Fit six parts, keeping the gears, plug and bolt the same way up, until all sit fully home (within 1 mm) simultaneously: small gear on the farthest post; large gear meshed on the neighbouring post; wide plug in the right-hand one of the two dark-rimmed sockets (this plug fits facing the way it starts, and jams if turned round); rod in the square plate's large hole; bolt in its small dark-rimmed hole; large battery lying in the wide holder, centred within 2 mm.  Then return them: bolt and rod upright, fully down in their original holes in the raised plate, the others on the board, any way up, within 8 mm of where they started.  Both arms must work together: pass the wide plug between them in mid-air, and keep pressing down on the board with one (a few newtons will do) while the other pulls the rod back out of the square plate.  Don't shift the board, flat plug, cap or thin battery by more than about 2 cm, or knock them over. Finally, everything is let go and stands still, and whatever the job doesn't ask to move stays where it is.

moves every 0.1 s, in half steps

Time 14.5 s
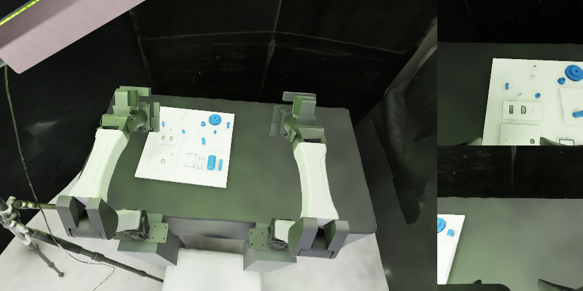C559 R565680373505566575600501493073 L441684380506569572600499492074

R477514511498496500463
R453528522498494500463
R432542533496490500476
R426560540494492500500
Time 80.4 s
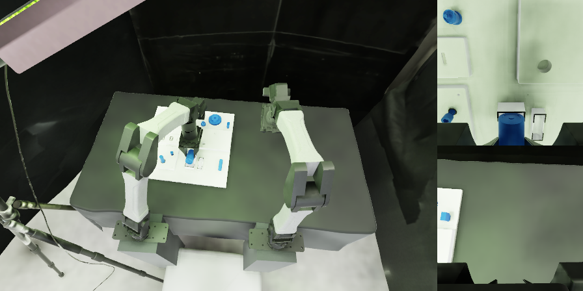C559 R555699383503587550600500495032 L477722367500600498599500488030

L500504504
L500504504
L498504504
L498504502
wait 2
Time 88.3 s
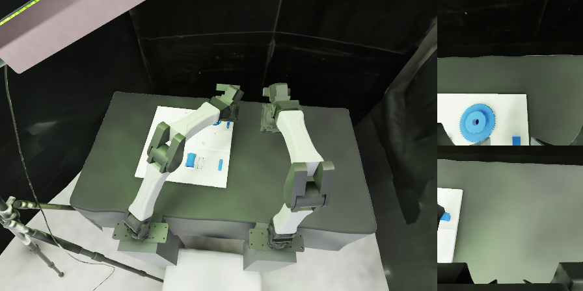C559 R555699383503587550600500495032 L515718415509573568599499488052

L511530489492506504500
L509530490492506504500
L509526490492506504500
L508514492494506502500
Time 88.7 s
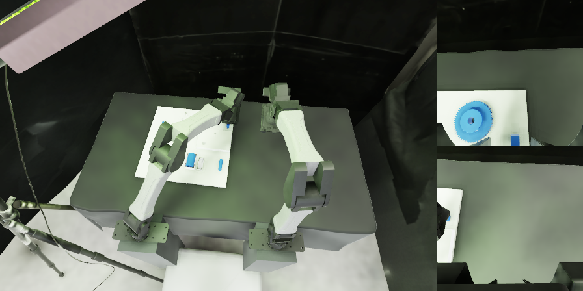C559 R555699383503587550600500495032 L516722414508574566599501487052

L504500496
L504490498
L502490498
L502490498
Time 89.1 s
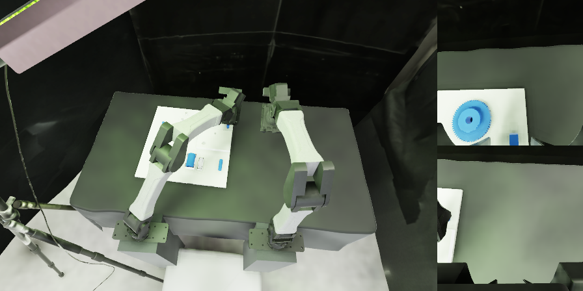C559 R555699383503587550600500495032 L516723414509575566599501485052

L502492500
L500494500
L500494502
hold
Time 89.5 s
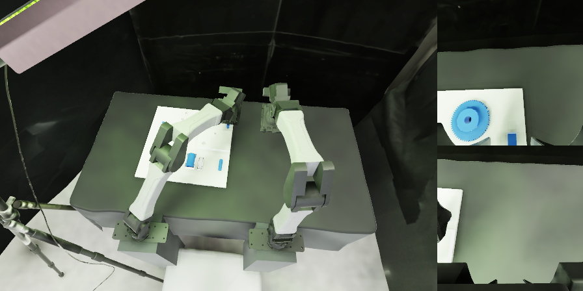C559 R555699383503587550600500495032 L517722414510575565599500485052

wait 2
L498508500502496500484
L500516498502496500484
L500524498502494500495
L500526498502494500506
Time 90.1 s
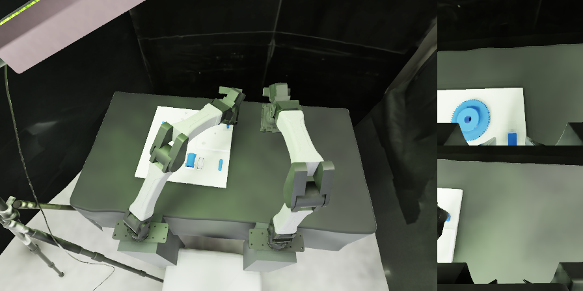C559 R555699383503587550600500495032 L517723413510575565599501485036

L502528500502494500500
L504530502502494498500
L504532502504494498500
L504538502502494498500
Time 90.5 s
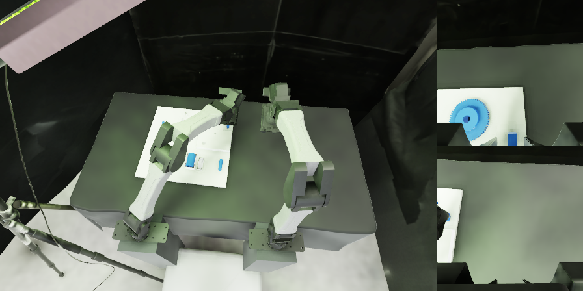C559 R555699383503587550600500495032 L517724413510575565599500485035

L502536500502494500500
L502528502502494500500
L504524502502494500500
L502526500502494500500
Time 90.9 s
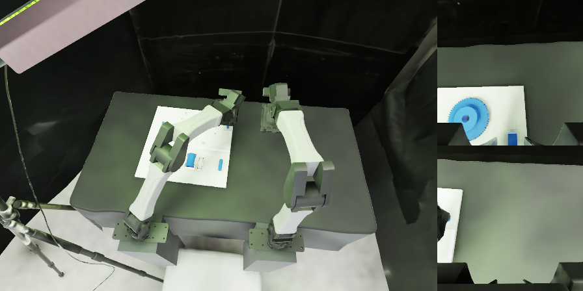C559 R555699383503587550600500495032 L517725413510575565599500486035

L502526500
L502524500
L500522500
L500516502
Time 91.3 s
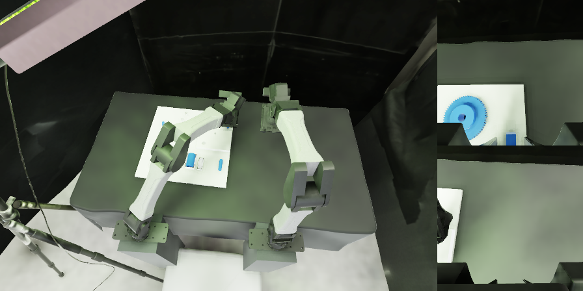C559 R555699383503587550600500495032 L517727413509575565599500487035

L498508502
L498500504
L498496502
L498494502
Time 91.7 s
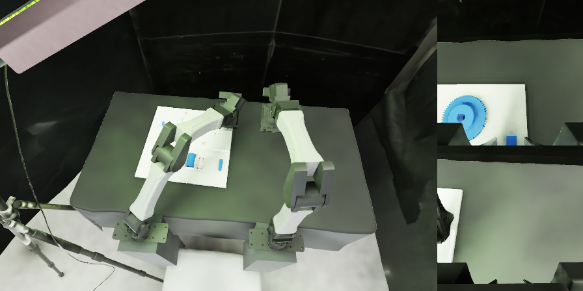C559 R555699383503587550600500495032 L517728413508575566599500488035

L498496500
L498496500
L498496500
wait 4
L500496498500500500466
L500496498500500500466
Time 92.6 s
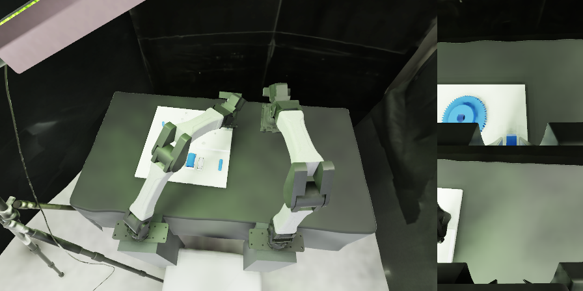C559 R555699383503587550600500495032 L517728413508575566599500488016

L498498500500500500480
L498498498500500500491
L500498498500500500491
L500496500500500500491
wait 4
L496488502
L494480504
L492454502
L496428500
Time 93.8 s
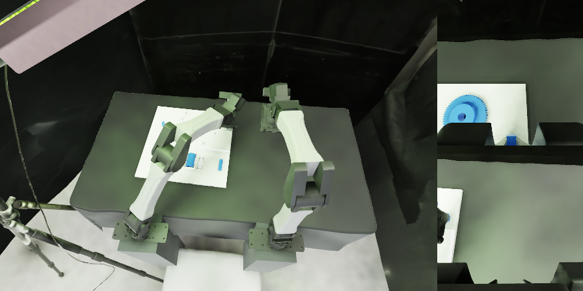C559 R555699383503587550600500495032 L517728413507576565599501488010

L474412493
L451402488502502496491
L423420480
L405440477
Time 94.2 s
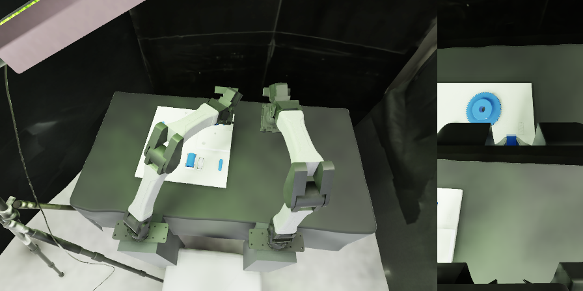C559 R555699383503587550600500495032 L510718410506576565599501489010

L407462481498504496491
L417476488500506492491
L427478490501508490491
L429474490503508488491
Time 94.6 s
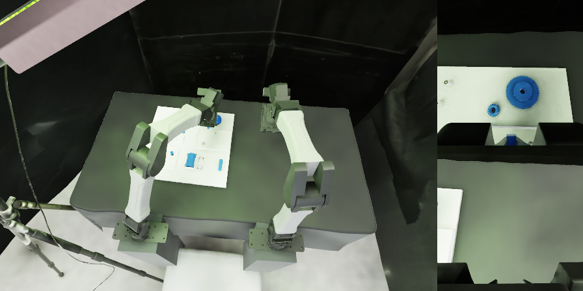C559 R555699383503587550600500495032 L493719405504580560600503491010

L458464500507508488491
L458460502511508487491
L454464500511508487491
L435470489507508490491
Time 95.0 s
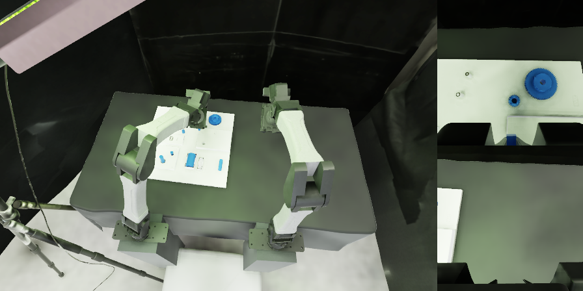C559 R555699383503587550600500495032 L483718402506580560600500490010

L450470501508506492491
L448470503509506490491
L446472499509508490491
L433476487505510490491
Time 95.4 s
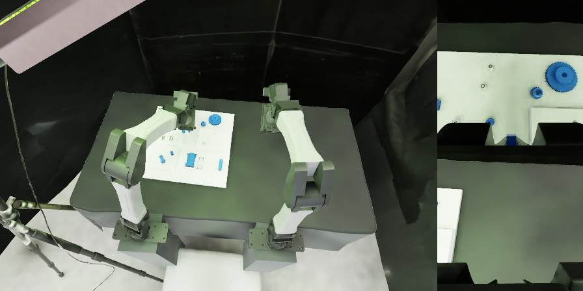C559 R555699383503587550600500495032 L472717399506580559600499491010

L421478490506508492491
L423482492508508492491
L448484495508510492491
L460492496508512494491
